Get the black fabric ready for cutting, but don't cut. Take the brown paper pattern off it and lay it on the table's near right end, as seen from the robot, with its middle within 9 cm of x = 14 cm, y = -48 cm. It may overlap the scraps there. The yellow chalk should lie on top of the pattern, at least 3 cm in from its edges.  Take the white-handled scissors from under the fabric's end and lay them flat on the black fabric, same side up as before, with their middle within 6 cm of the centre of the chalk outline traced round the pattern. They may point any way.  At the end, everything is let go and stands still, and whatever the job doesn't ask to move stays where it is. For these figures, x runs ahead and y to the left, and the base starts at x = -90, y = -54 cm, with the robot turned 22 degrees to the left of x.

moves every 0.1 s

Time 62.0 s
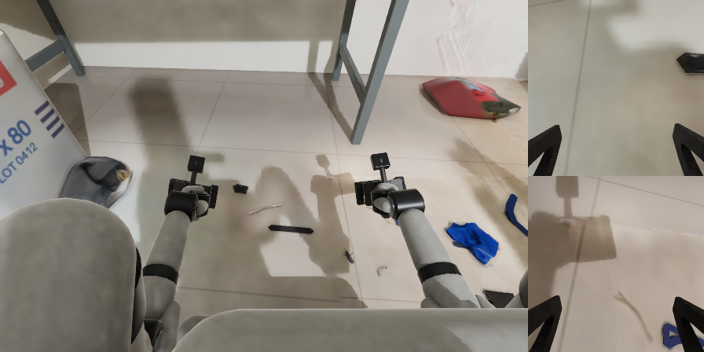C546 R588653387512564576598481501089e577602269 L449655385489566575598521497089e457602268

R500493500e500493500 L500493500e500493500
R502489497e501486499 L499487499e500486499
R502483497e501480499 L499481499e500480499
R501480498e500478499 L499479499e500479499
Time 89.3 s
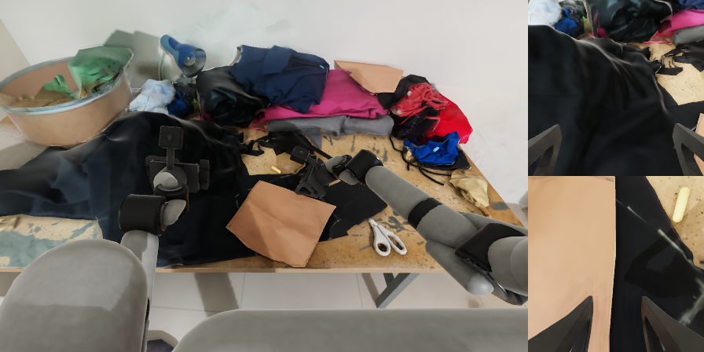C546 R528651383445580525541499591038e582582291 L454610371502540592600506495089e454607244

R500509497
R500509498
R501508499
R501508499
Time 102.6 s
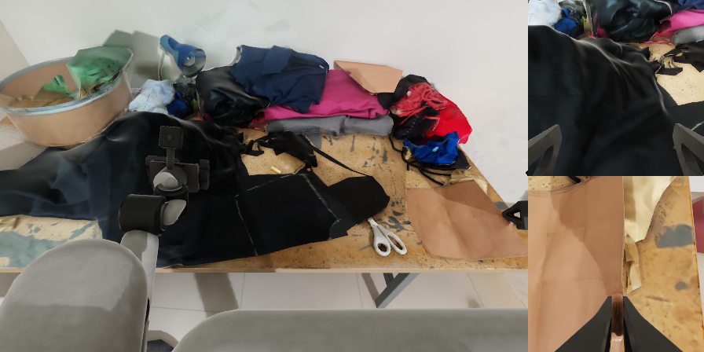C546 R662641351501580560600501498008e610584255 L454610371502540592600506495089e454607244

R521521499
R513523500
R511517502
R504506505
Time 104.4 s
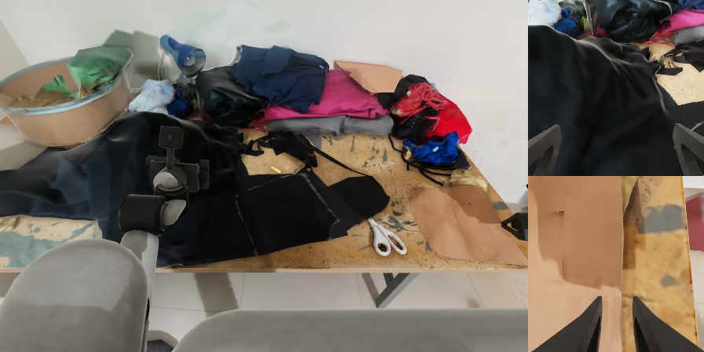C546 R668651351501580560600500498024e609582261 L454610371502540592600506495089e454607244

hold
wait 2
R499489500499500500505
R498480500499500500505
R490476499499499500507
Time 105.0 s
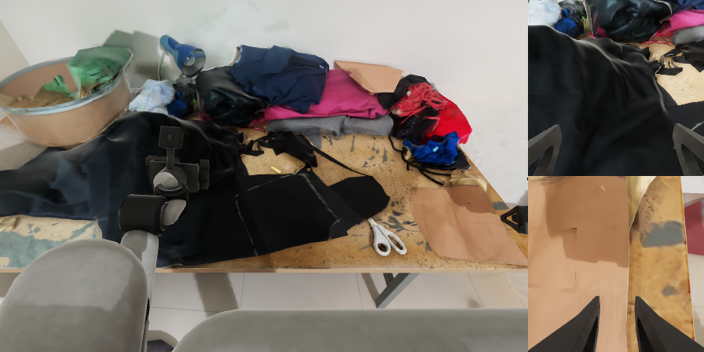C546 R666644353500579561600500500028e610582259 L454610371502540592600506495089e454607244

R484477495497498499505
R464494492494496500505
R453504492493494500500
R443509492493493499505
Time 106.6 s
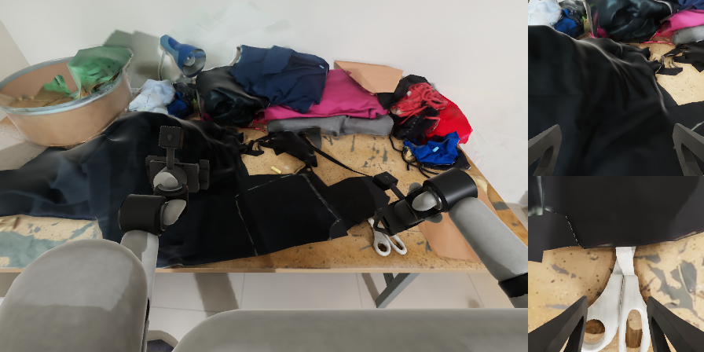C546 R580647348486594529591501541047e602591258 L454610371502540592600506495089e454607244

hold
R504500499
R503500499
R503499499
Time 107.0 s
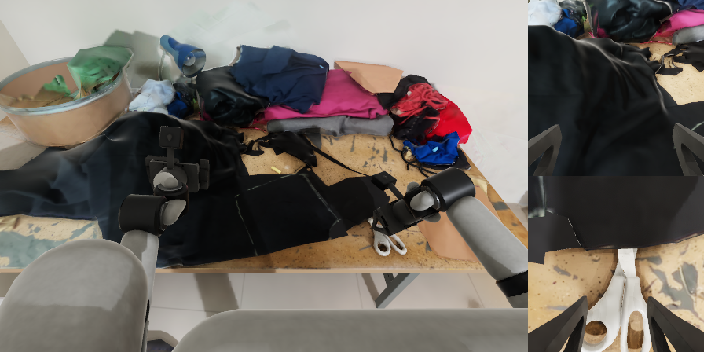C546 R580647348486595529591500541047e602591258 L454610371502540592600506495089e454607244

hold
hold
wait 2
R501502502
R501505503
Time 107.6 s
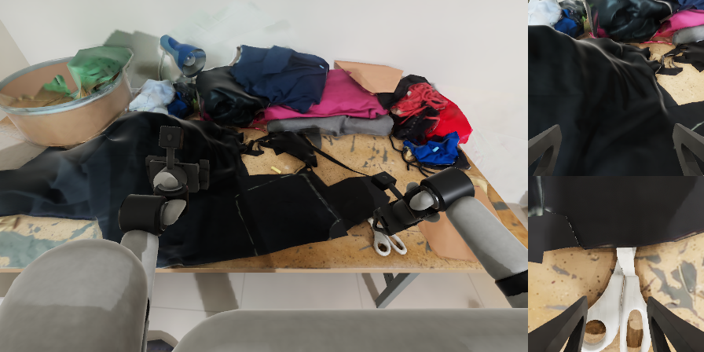C546 R581648348487595529591500540047e601591258 L454610371502540592600506495089e454607244

R502505503
R501505504
R501505505
R500505504
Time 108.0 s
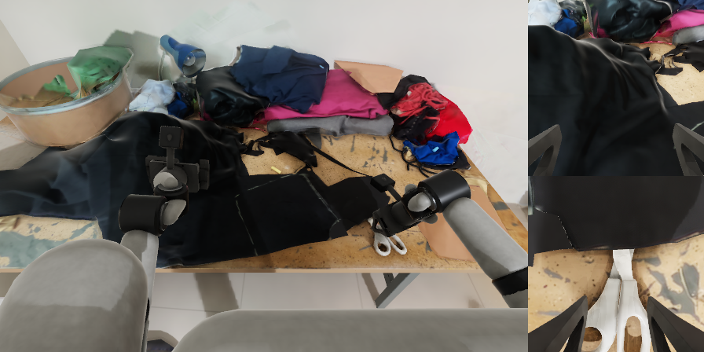C546 R581650349488595529592500540047e601591259 L454610371502540592600506495089e454607244

R501505504
R501506504
R500506503e503495504
R500506503e503495504
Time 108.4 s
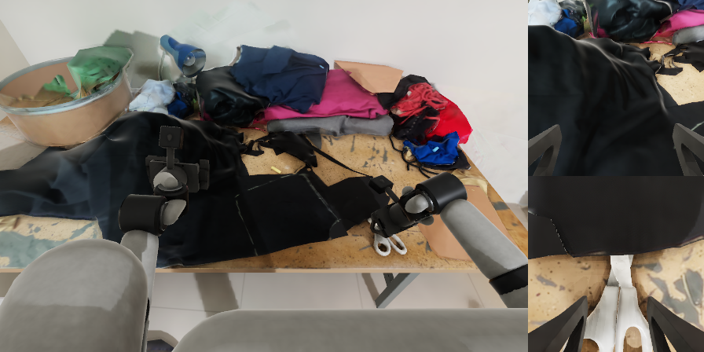C546 R580653350487595529592500540047e601591260 L454610371502540592600506495089e454607244

R500505502
R503505501
R502506501
R502507501
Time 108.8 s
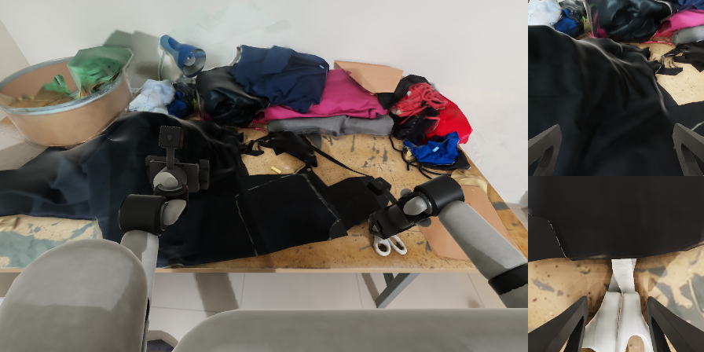C546 R581655350487595529592500540047e601591260 L454610371502540592600506495089e454607244

R501506501
R500506501
R501507501
R501507501
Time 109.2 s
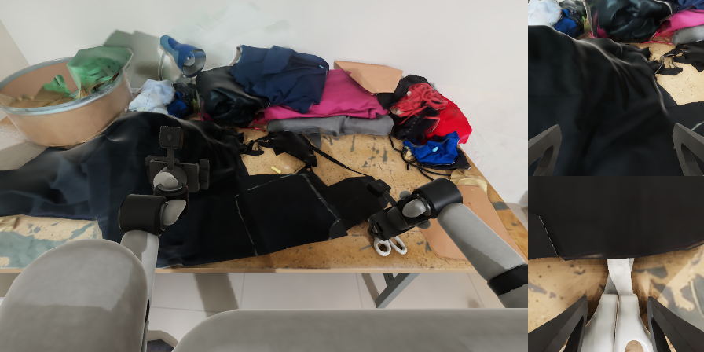C546 R581656350487595529591500541047e601591260 L454610371502540592600506495089e454607244

R500500500
R500500500
hold
hold
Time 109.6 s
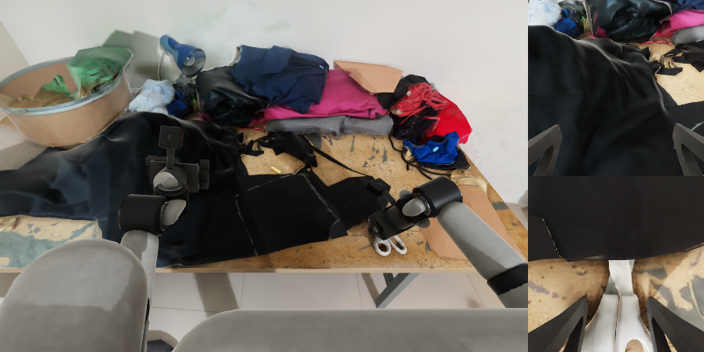C546 R581656351487595529591500541047e601591260 L454610371502540592600506495089e454607244

R502500499499500500460
R502500499499500500460
R500500500500500500462
R499500500500500500466
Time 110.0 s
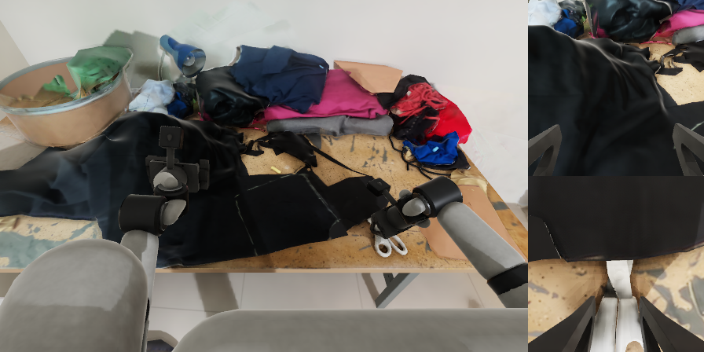C546 R581656351487595529591500541035e601591260 L454610371502540592600506495089e454607244

R500500500500500500466
R501499500500500500466
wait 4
R501498496498500499490
R502497492497500499490
R505497485497500499490
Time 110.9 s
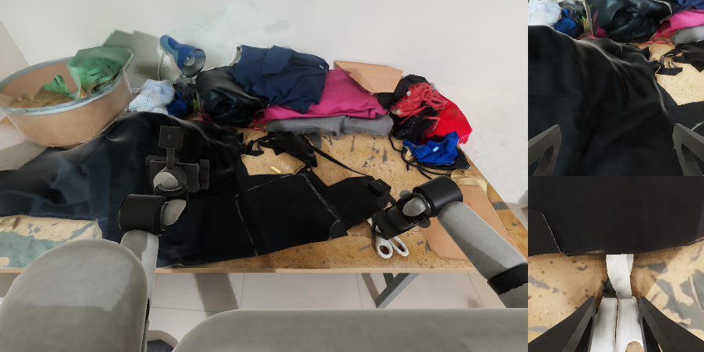C546 R581655349488595528591500541035e601591259 L454610371502540592600506495089e454607244

R505497481
R508500473
R508502469
R509503467
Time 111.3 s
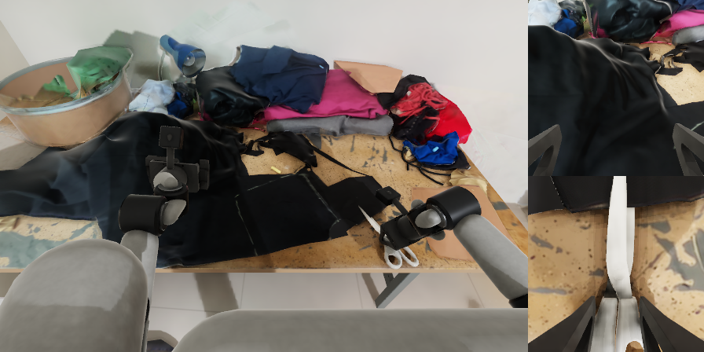C546 R585654341488595528591499540035e604591251 L454610371502540592600506495089e454607244

R509502467e512492473
R508502468e512491474
R509501471
R503495480
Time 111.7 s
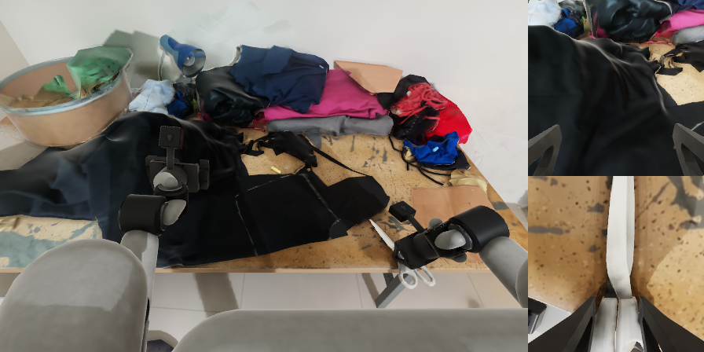C546 R589655329489596527592499540035e608588242 L454610371502540592600506495089e454607244

R494491488500497501490
R484481500501494502490e509489504
R480472510502493501490
R472475521502488499490
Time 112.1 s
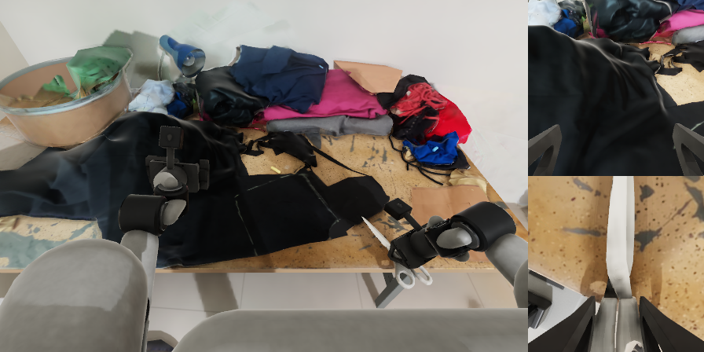C546 R581648329484595526588501548035e610585243 L454610371502540592600506495089e454607244

R465483526502483499490
R460489532502478499490
R457490539502476500490e504466559
R454489542503475500490e494470560
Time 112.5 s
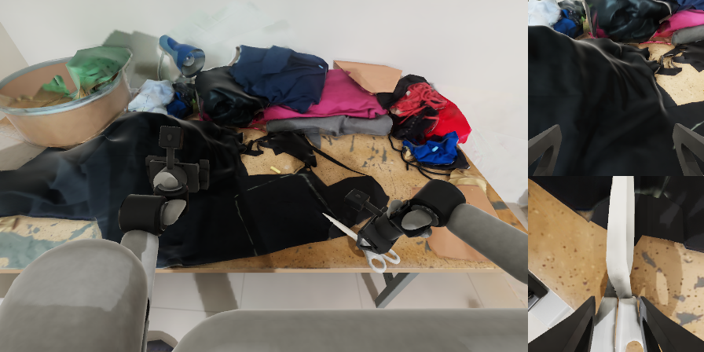C546 R563648338477596518569503573035e612576262 L454610371502540592600506495089e454607244

R456486546504475499490
R448486545504474501490
R445488542503474502490
R445490540502474501490
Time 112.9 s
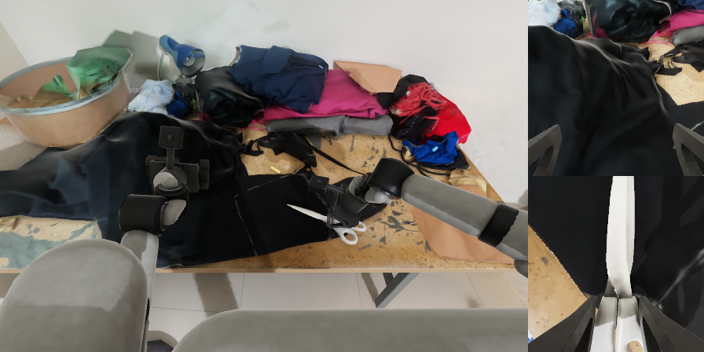C546 R544647353472595511539501592035e602570282 L454610371502540592600506495089e454607244

R444491539501474501490
R446491534501476501490
R450491530502478501490
R463497521501484501490
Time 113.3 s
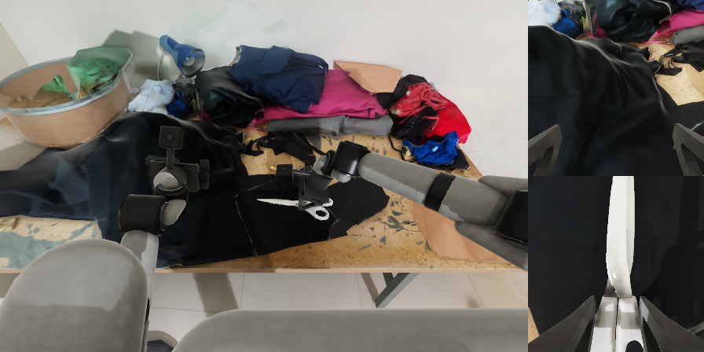C546 R526646366469595503508499600035e588568295 L454610371502540592600506495089e454607244

R473503513500489501490
R486513505499494501490
R493519501
R497516500
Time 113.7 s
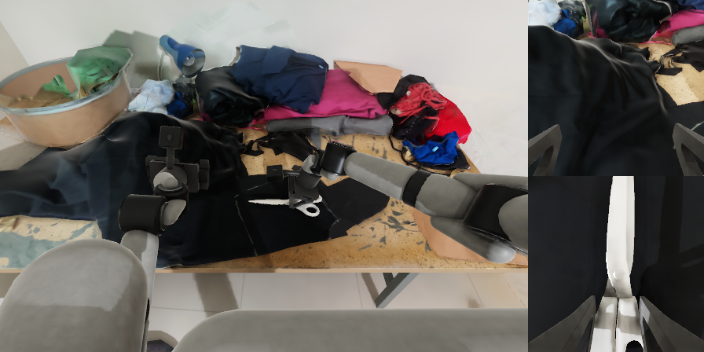C546 R522651369469595501501500600035e581569298 L454610371502540592600506495089e454607244

R496515498
R496506500
R496499502
R497497502
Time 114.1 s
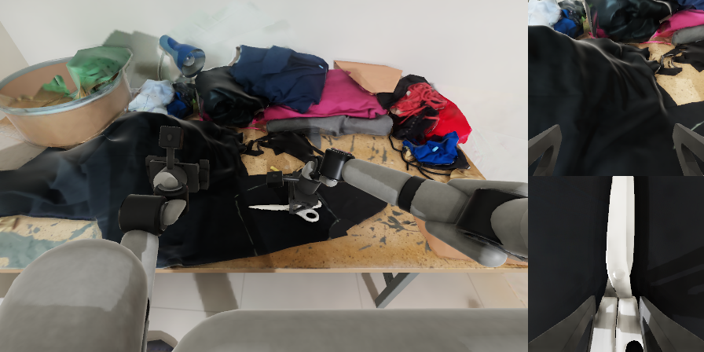C546 R522655368469595499501501600035e580571298 L454610371502540592600506495089e454607244

R497497502
R497497502
R497497502
R498498501
hold
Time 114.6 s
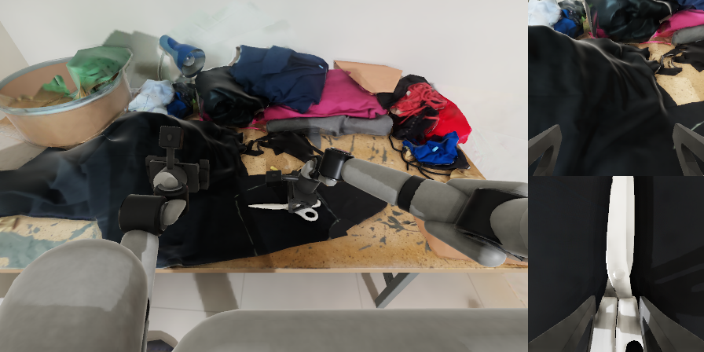C546 R521654368469595500501500600035e579571298 L454610371502540592600506495089e454607244

hold
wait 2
R500499500500500500518
R500499500500500500518
R501499500500500500516
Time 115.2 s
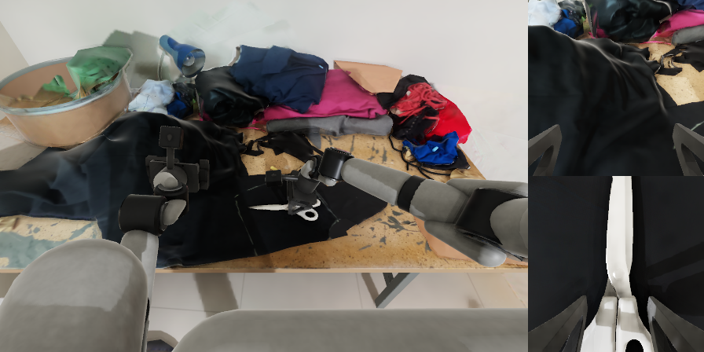C546 R521654368469595500501500600049e579571298 L454610371502540592600506495089e454607244

hold
hold
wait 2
R500489500
R500478500
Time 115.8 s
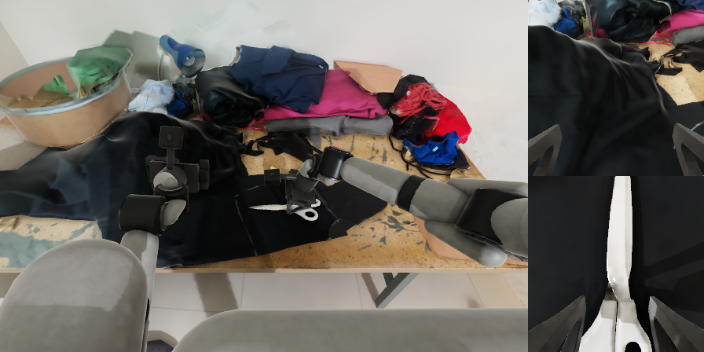C546 R519651368467594501500499600050e580570298 L454610371502540592600506495089e454607244

R501474500500504500500
R507476502499508499500
R506490505499515501493
R504500510500521502493
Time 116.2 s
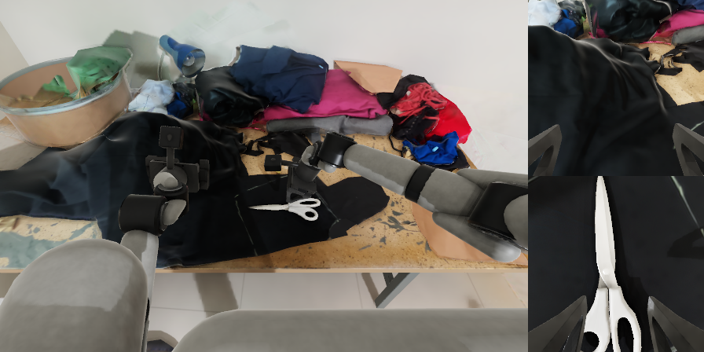C546 R521643372467594508515497599046e582569298 L454610371502540592600506495089e454607244

R502507511500526503488
R497511506499526505493
R494510505499525505490
R496508507500524504494
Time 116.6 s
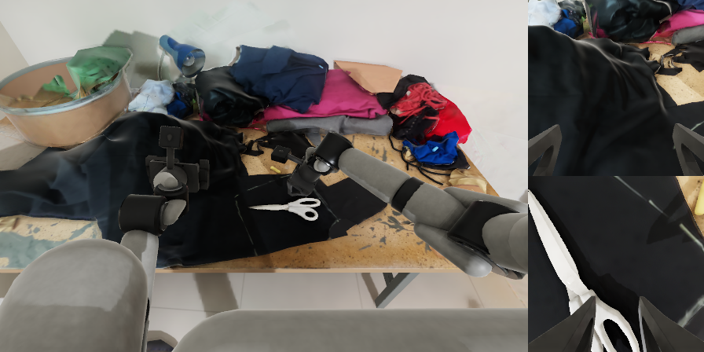C546 R523646378469592523550496586032e578576296 L454610371502540592600506495089e454607244

R495506503499518504494
R494506500498512504500
R496504498498506502500
R497502497
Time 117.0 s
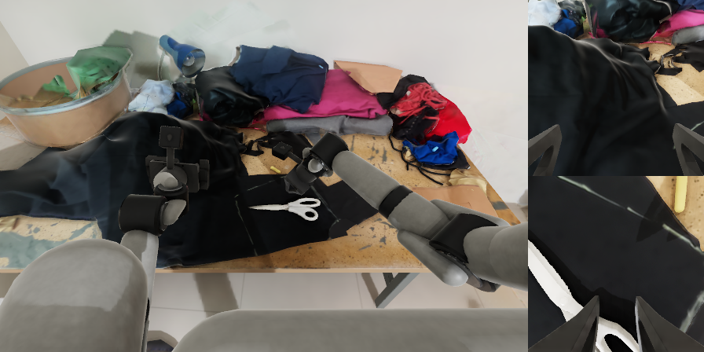C546 R522646380469591528562498578029e574581294 L454610371502540592600506495089e454607244

R499503495
R500503496
R500503496
R499503495
R499501497
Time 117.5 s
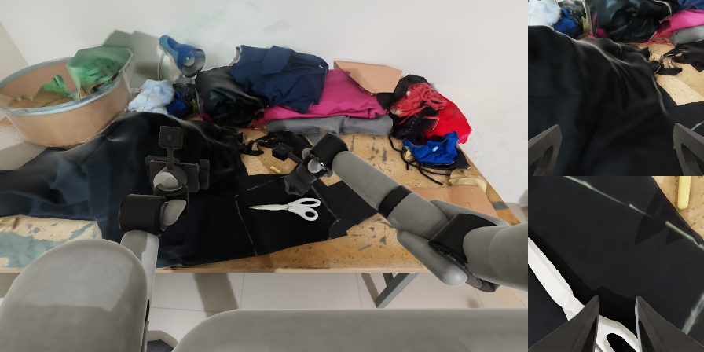C546 R522647379469591527563499578029e574581294 L454610371502540592600506495089e454607245

hold
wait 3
B505502500
B510504500
B514505500
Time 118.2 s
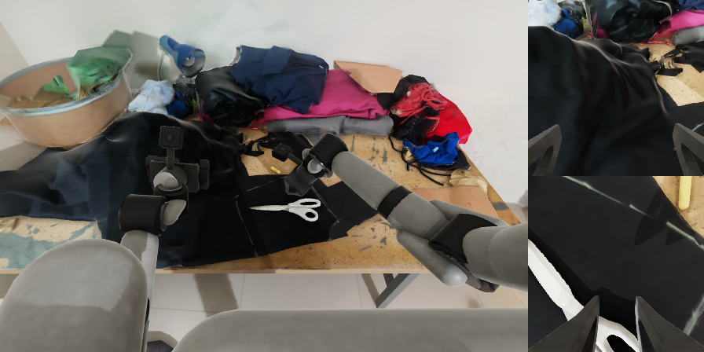C546 R522647379469591526563499578029e574581294 L454610371502540592600506495089e454607244

B517506500
B518506500
B518506500
B518505500
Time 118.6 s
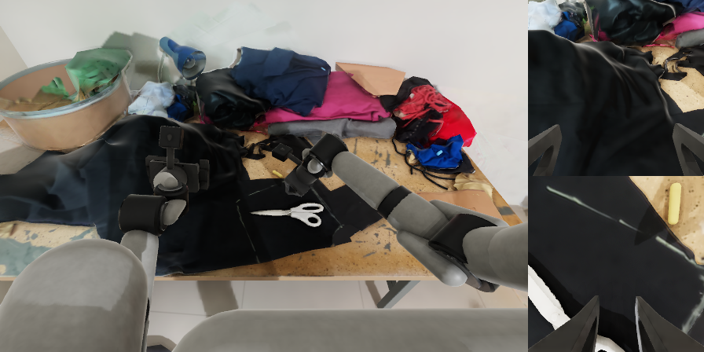C546 R522647379469591526563499578029e574581294 L454610371502540592600506495089e454607244

B518505500
B518505501
B518506501
B518506500
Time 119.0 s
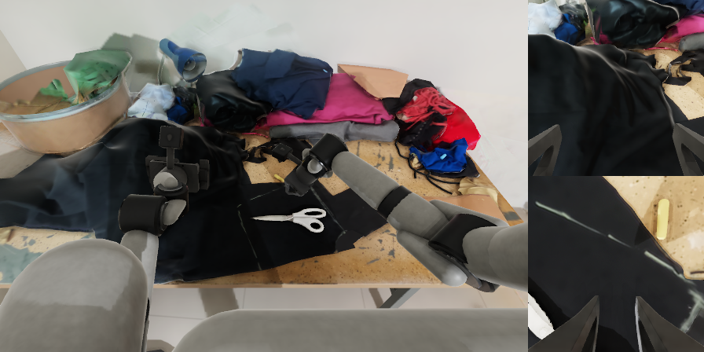C546 R522647379469591526563499578029e574581294 L454610371502540592600506495089e454607244

B518506500
B518506501
B518505501
B518505501
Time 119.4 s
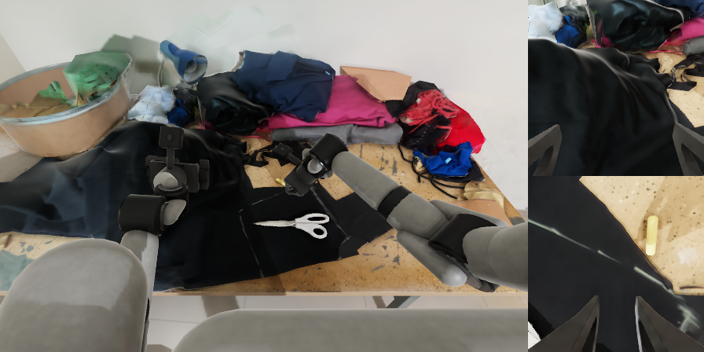C546 R522647379469591526563499578029e574581294 L454610371502540592600506495089e454607244

B517505501
B517506500
B517506500
B518506501
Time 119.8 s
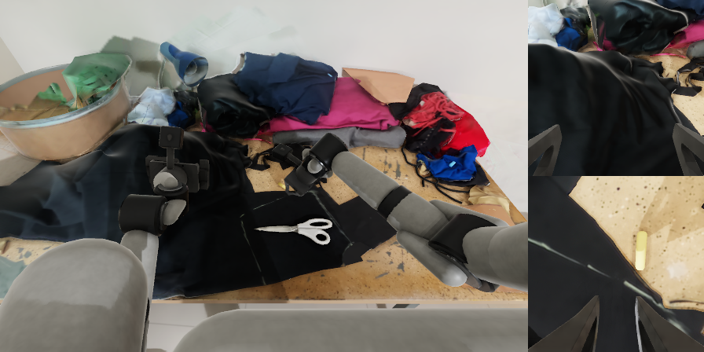C546 R522647379469591526563499578029e574581294 L454610371502540592600506495089e454607244

B518506501
B518506500
B518505500
B518505501
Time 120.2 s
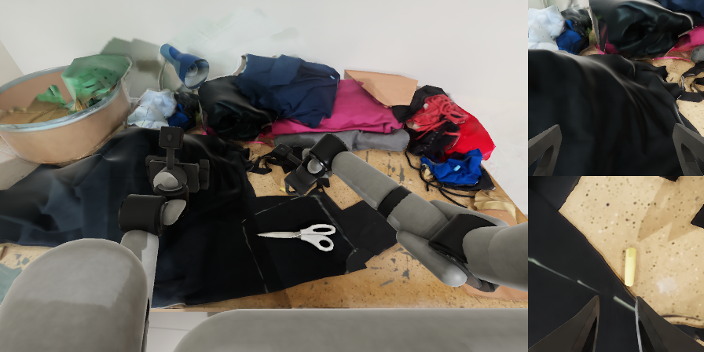C546 R522647379469591526563499578029e573581294 L454610371502540592600506495089e454607244

B518505501
B518506500
B518506500
B518506501
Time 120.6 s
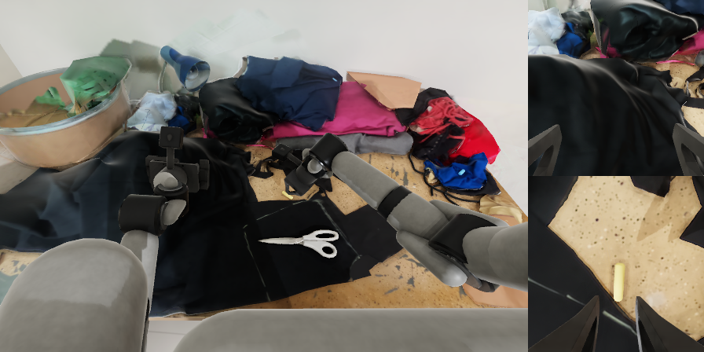C546 R522647379469591526563499578029e574581294 L454610371502540592600506495089e454607244

B513504501
B508503500
hold
hold
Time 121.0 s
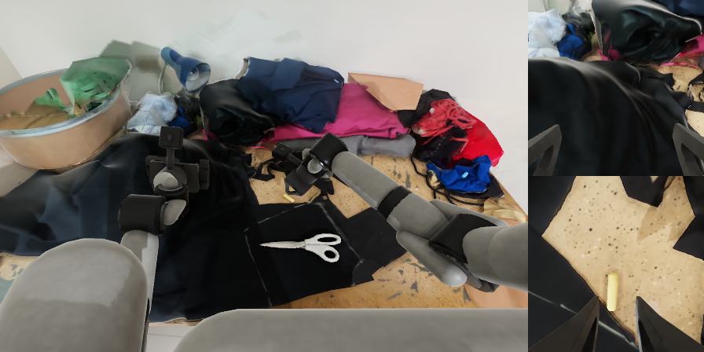C546 R522647379469591526563499578029e573581294 L454610371502540592600506495089e454607244

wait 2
R499503499
R498505499
R498506500
R498506500501500500494
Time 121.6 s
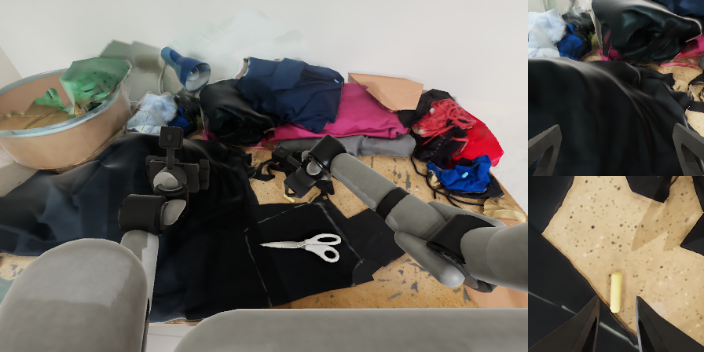C546 R521649378469592525563500578027e573582294 L454610371502540592600506495089e454607244

R498506501502500500494
R498506502
R499506502
R499505503
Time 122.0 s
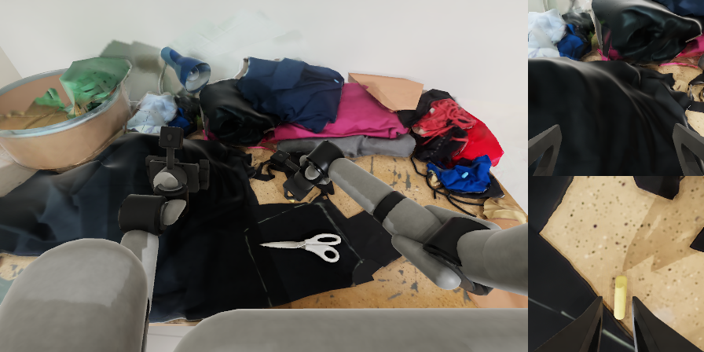C546 R520652378468591525563500578023e572583294 L454610371502540592600506495089e454607244

R499505503
R500505502
R500506502
R501505503
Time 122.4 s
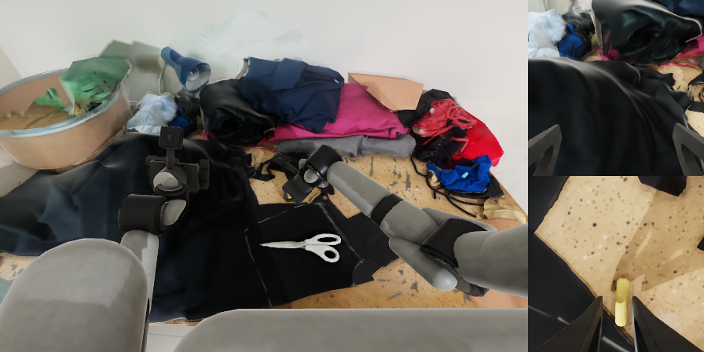C546 R520655378468591525563500578023e571583294 L454610371502540592600506495089e454607244

R501505503
R500505503
R500505503
R501508501
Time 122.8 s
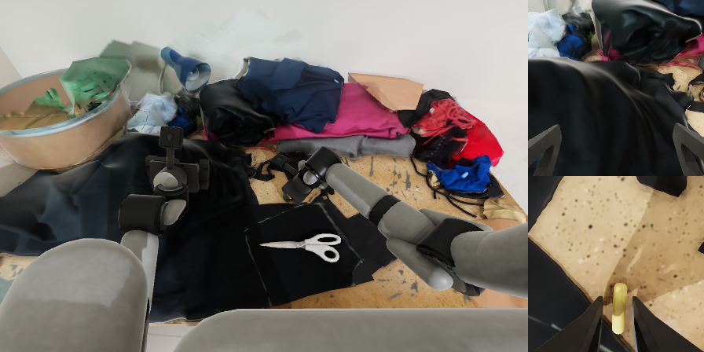C546 R520656379468591526563499578023e570584294 L454610371502540592600506495089e454607244

R501510500
R502510499
R500500500
R500500500
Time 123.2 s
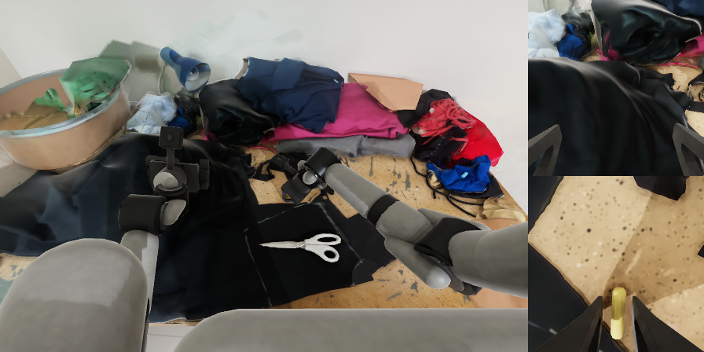C546 R519656379468591527563500578023e569584294 L454610371502540592600506495089e454607244

hold
hold
R502500501501500500476
R501500501501500500476
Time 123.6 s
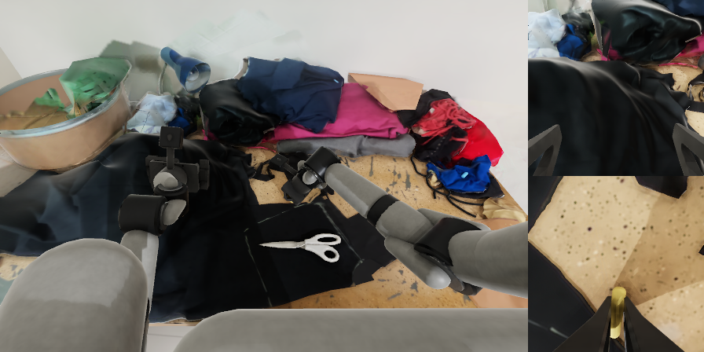C546 R520657379468591526563500578009e569584294 L454610371502540592600506495089e454607244

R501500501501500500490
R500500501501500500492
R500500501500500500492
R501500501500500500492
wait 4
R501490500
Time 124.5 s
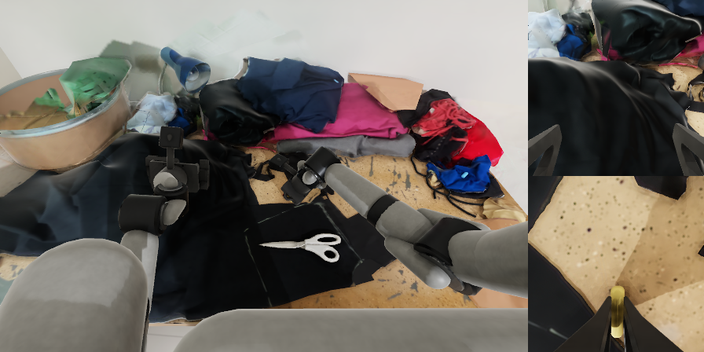C546 R519656379468591527563500578009e570583294 L454610371502540592600506495089e454607244

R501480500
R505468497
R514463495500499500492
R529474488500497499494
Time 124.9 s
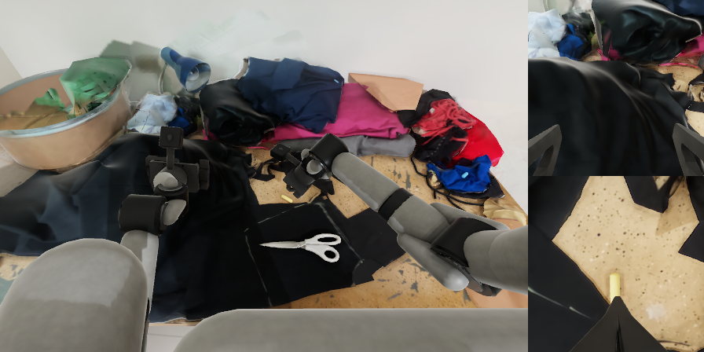C546 R521644378466590528562499578000e576582293 L454610371502540592600506495089e454607244

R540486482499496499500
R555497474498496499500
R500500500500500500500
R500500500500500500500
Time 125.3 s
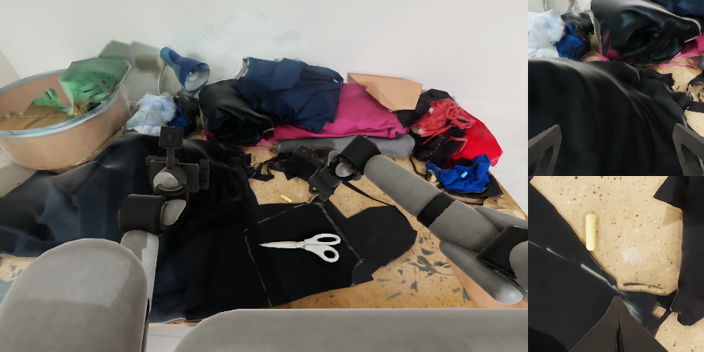C546 R533644373468591526560498580000e587580288 L454610371502540592600506495089e454607244

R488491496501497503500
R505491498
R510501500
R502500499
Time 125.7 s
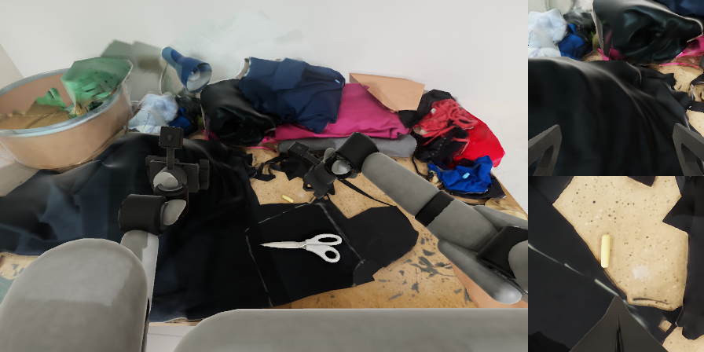C546 R531640374465590528559498581000e587580289 L454610371502540592600506495089e454607244

hold
hold
R495505502496501497514
R489510505493501493508
R478513508491501489512
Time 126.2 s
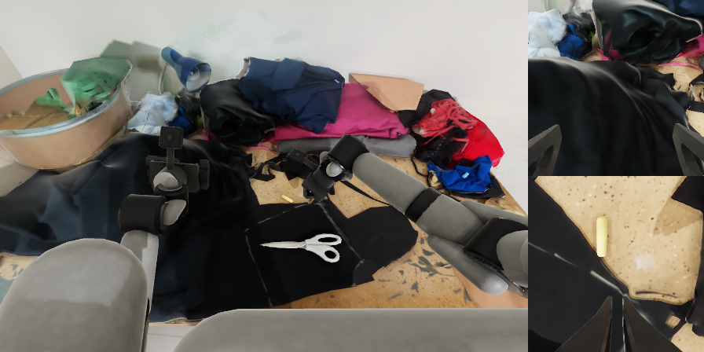C546 R532647373474594520561500579008e581578293 L454610371502540592600506495089e454607244

R469508514491501489506
R471506514492502490510
R475505510493501492507
R483500506497500496500
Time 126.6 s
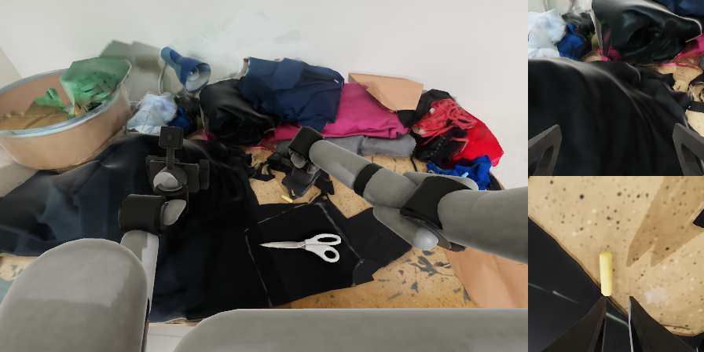C546 R523652376488599509563500578018e562571303 L454610371502540592600506495089e454607244

R488495504
R495494504
R500497503
R501497503
R501498502
R500498502
R500498501
hold
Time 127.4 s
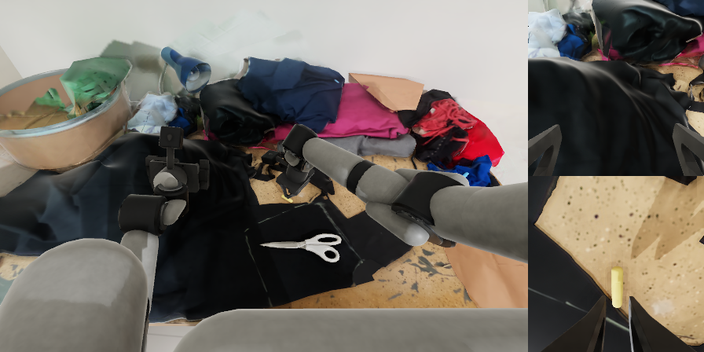C546 R520651377487599510562501578018e559570304 L454610371502540592600506495089e454607244

hold
hold
hold
R500502501
R498505501
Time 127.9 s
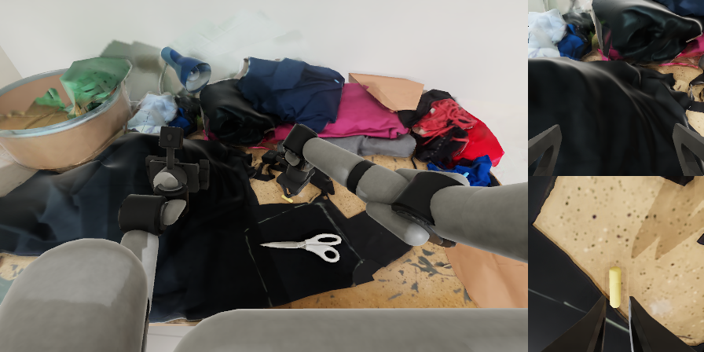C546 R522652378488599510562500578018e559570304 L454610371502540592600506495089e454607244

R498506501
R494505501
R493506501
R495506500
